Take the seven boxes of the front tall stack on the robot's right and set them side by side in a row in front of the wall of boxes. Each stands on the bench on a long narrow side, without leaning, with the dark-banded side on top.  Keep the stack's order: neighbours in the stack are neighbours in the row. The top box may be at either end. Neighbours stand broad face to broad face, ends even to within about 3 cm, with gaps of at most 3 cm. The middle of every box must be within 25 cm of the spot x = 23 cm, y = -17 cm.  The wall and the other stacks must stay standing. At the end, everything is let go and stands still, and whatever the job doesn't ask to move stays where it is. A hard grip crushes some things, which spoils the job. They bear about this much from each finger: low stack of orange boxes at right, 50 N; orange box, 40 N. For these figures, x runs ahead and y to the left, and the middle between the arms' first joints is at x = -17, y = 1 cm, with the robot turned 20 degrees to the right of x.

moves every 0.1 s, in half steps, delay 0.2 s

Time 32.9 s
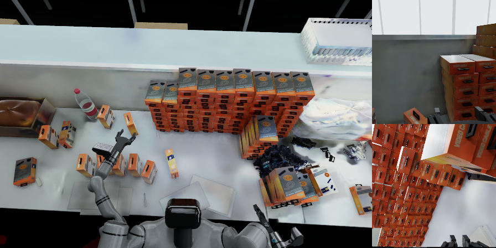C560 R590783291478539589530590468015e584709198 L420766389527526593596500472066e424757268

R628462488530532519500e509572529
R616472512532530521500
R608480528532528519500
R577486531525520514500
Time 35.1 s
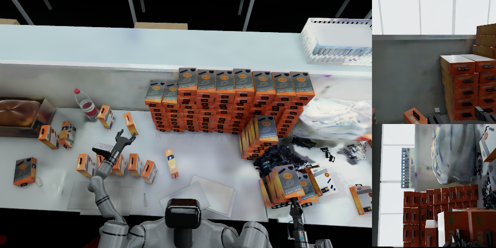C560 R633773300509505599499600495004e590730212 L420766389527526593596500472066e424757268

R502456498
R504458497
R502474498
R502490498
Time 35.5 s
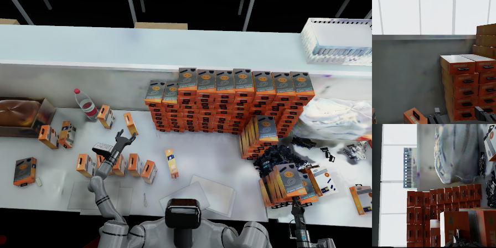C560 R633767301509505599499600495002e589726209 L420766389527526593596500472066e424757268

hold
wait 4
R477496510497494492499
R455496520493490485499
R423500534490482475499
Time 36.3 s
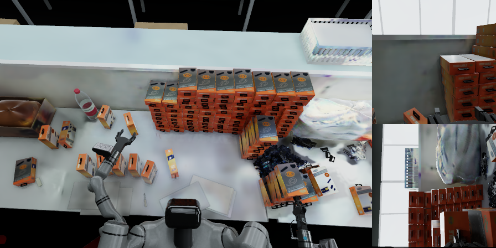C560 R632764301508506599500600494001e588724207 L420766389527526593596500472066e424757268

R402506542487478470499
R385510551488476468499
R383516553490476467499
R382520559493476469499
